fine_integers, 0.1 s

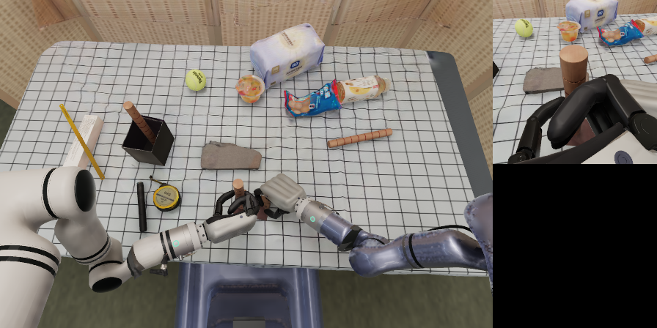R 294 -36 7, -33 51 -80, 83 56 2, 11, tips -5 95 111, -20 108 139, -22 77 84, -37 81 73, -51 82 59. L 306 27 125, 83 -11 -55, -13 -99 1, 22, tips -4 93 120, 16 115 145, 16 79 82, 31 83 70, 47 86 60. Camera 142 7 739, 36 1 -93, 1 -100 -1
29425,-3626,680,-11859,-22484,-4213,1053,-549,9538,11132,-1988,10751,13936,-2162,7690,8449,-3724,8149,7310,-5101,8173,5881,30561,2718,12520,26997,-1638,14591,2151,-405,9267,11995,1621,11458,14464,1596,7930,8171,3141,8345,7027,4712,8643,5978

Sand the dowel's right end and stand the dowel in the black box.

29210,-3709,452,-11858,-22476,-4096,1049,-550,9537,11134,-1988,10751,13936,-2162,7690,8449,-3724,8149,7310,-5100,8173,5879,29674,1364,12624,26977,-1580,14662,0,-404,9266,11996,1621,11501,14480,1596,7931,8171,3140,8345,7025,4711,8643,5977
